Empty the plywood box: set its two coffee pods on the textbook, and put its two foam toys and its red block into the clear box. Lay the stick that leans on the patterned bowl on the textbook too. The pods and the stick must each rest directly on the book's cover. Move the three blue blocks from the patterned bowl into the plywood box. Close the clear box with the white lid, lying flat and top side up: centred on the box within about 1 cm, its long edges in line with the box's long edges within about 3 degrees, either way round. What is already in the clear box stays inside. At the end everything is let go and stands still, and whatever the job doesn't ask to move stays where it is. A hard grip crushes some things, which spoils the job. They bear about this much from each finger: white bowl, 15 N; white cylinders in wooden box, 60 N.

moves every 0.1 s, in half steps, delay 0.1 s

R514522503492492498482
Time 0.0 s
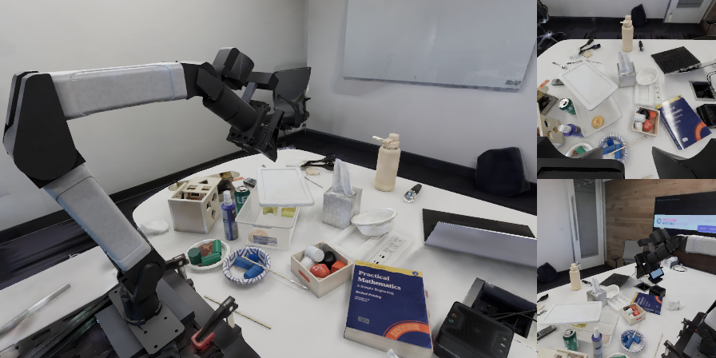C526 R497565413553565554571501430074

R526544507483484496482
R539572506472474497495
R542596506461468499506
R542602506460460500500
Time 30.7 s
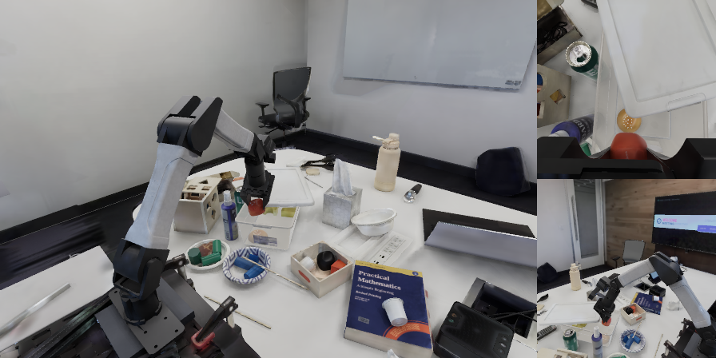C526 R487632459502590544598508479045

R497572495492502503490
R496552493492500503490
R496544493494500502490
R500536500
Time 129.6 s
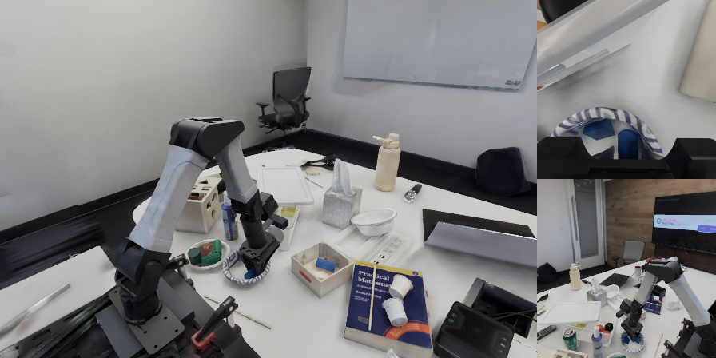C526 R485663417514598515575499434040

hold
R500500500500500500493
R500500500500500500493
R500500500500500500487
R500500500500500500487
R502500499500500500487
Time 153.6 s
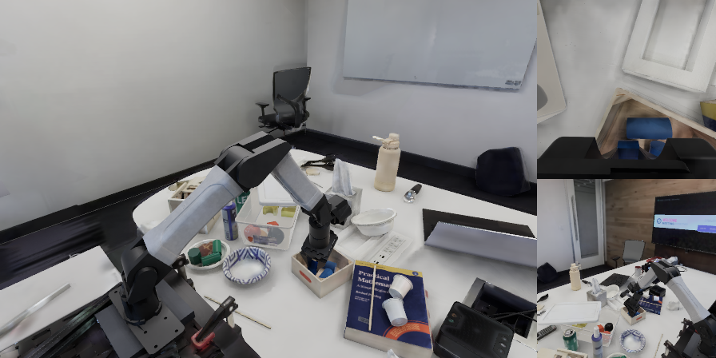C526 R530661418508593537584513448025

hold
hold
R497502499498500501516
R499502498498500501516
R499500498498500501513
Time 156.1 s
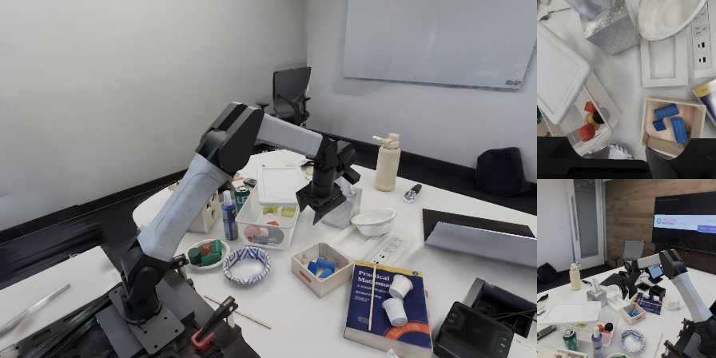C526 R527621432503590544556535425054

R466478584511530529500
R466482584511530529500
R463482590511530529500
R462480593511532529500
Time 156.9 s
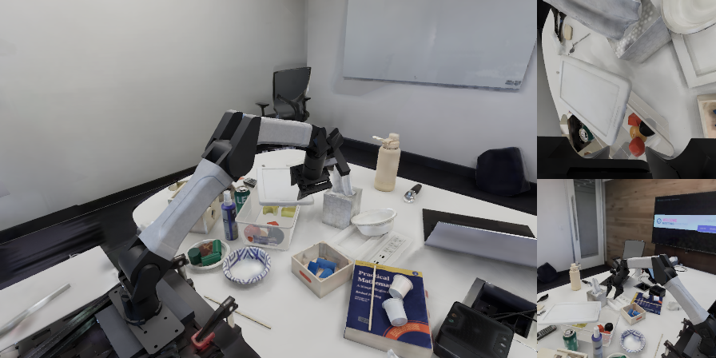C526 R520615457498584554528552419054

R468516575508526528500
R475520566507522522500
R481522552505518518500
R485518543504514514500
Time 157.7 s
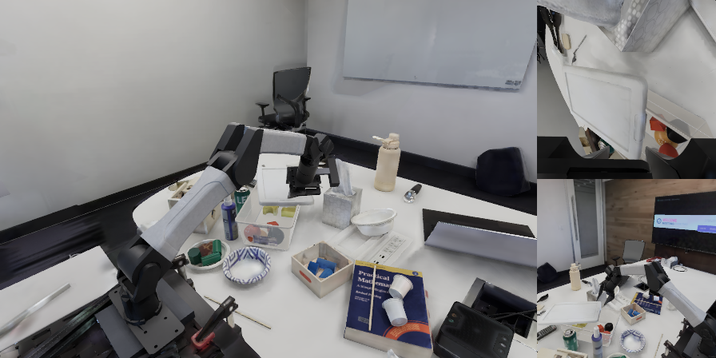C526 R515621472493581558503558419054

R491520513
R489524509
R488524508499500506500
R485520507499500506500
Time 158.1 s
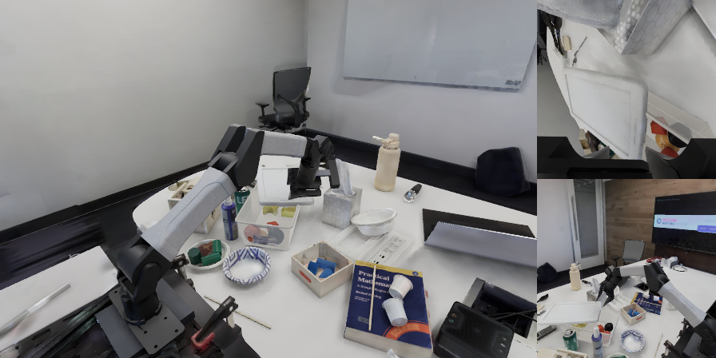C526 R516623473494581559503559419054

R485520507499500506500
R485512507
R488506508
R488506508
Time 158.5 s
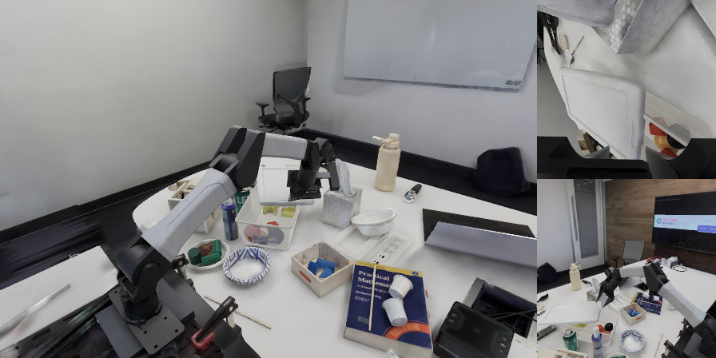C526 R515625472493581558502559419054

R488506508
R488506508
R490506504
R493508500
R498508497
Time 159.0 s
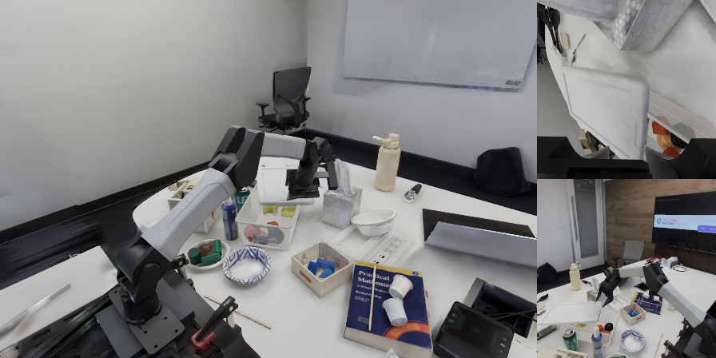C526 R514624474493580559502559420054

R500508496
R500506496
R500506496
R500506496
R500504496
hold
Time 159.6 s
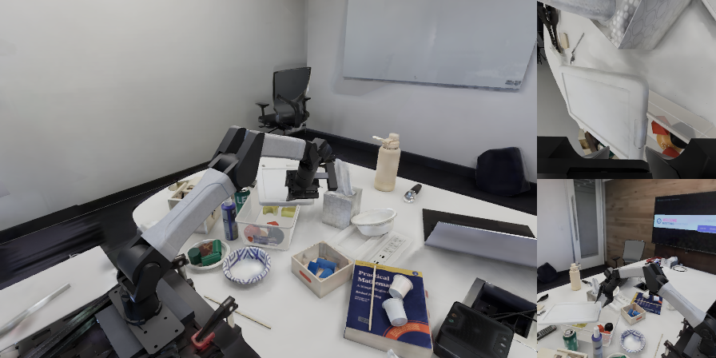C526 R514625474492581559501559419054

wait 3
R498516501498500501500
R498530501495498503500
R498538501495498503500
R500534504497498502500
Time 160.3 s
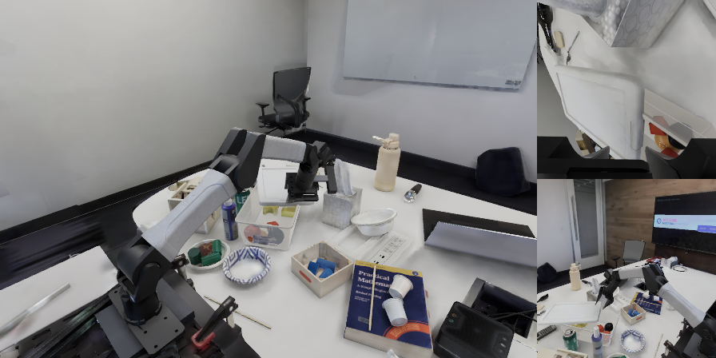C526 R513629473490582557500557418054

R504510510
R510490515504498495500
R515482519507498493500
R512488519507498493500
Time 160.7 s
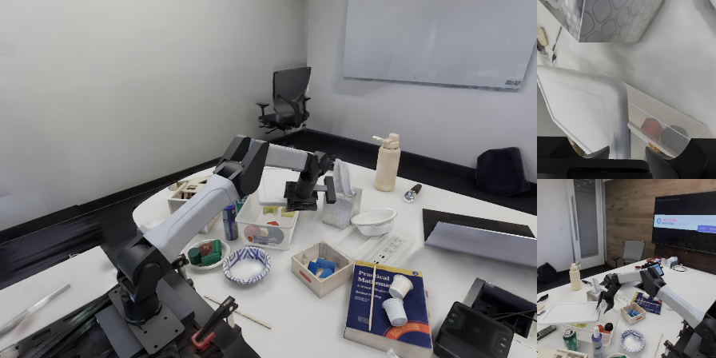C526 R512635472488583554498555416054

R509496513506498494500
R509498513506498494500
R508498512504498495500
R505498508
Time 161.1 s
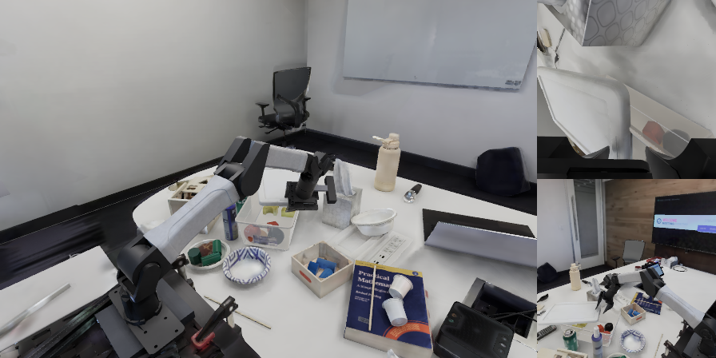C526 R513636473489582556499556417054

R505498508
R505498508
R505496508
R505496508
R505498508
R504498507
R502496503
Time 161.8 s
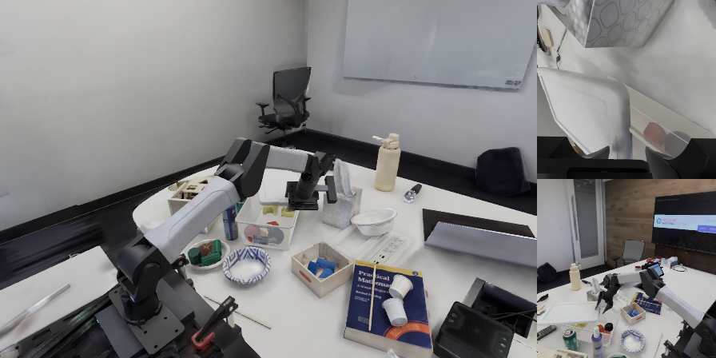C526 R514636474489582557500557418054

hold
hold
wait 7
R501498502500500500460
R501498502500500500460
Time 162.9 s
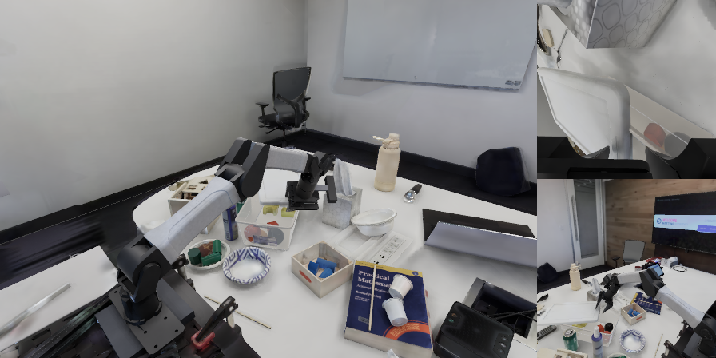C526 R514636474490582557500557418054

R500502496498502501474
R501512487495504503487
R500514486495504503488
R500514486493504504489
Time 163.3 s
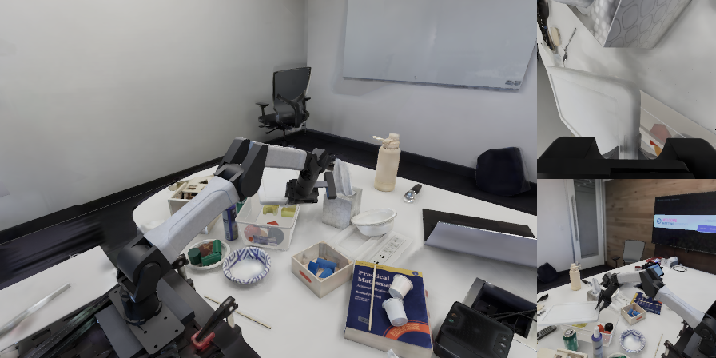C526 R514634476490580559503559420025

R500512486493504504489
R501510487495504503490
R498508489495504503490
R496510490495502503490
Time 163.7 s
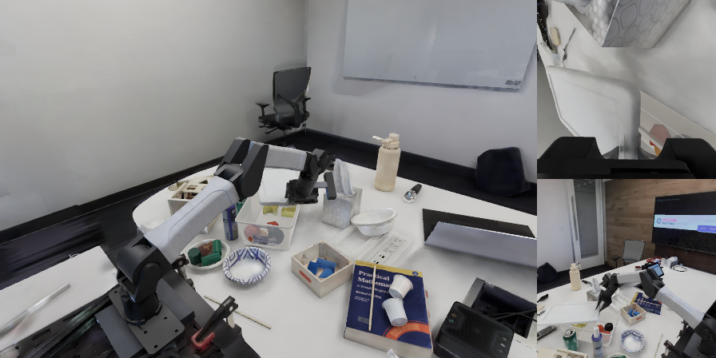C526 R513634476490580559503559419025

R497510492
R497508492
R498508494
R500508496
R500508496
R503482501501502497490
R509456506506502494490
R512432511509500492490
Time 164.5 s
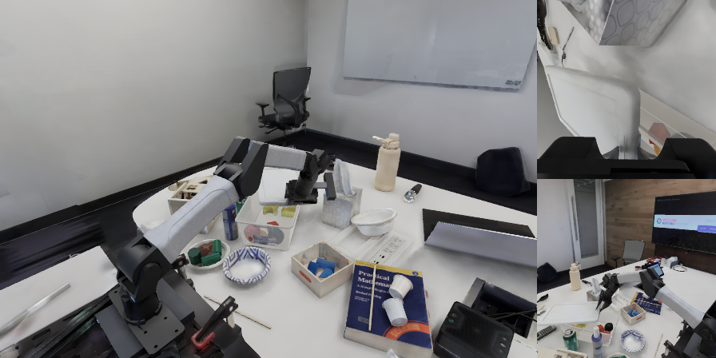C526 R513634476490581558502559419025

R516410518513500487490
R517390520518500484490
R515376519521502484490
R498384497523508483490
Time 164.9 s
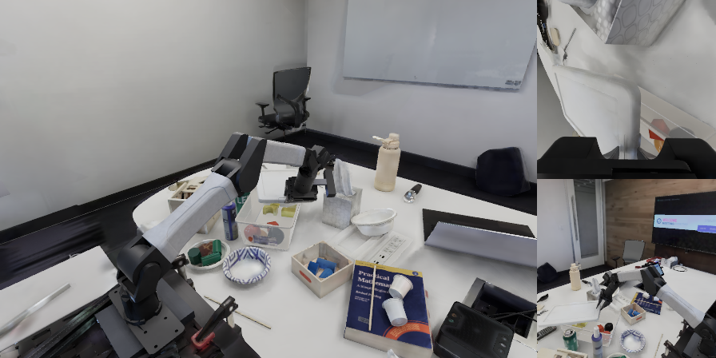C526 R513630475491581558502558419023

R480400477521514484492
R480418477517512489494
R478426476518512491494
R473432472522514490494
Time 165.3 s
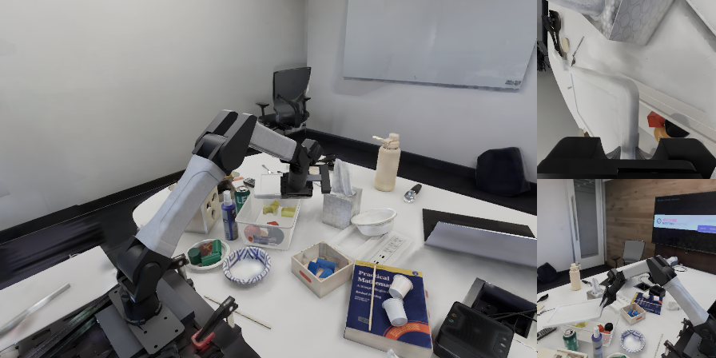C526 R509624469500579561498561421020

R477432479519510493504
R473436477519510493500
R471442473522512490500
R475444480519508493500
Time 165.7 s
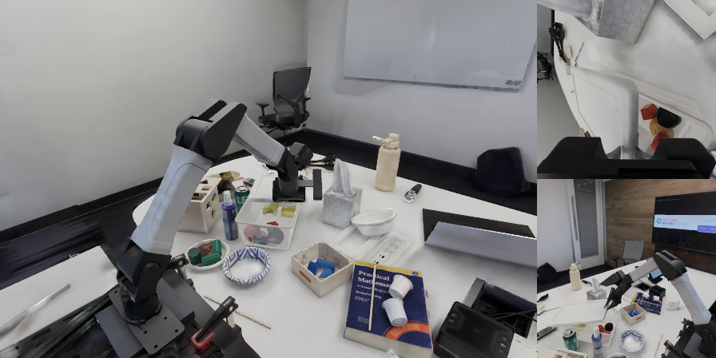C526 R503624461507578563493563423020

R474454478518508495500
R474464478521508492500
R473466480518508495500
R480472487517506496500
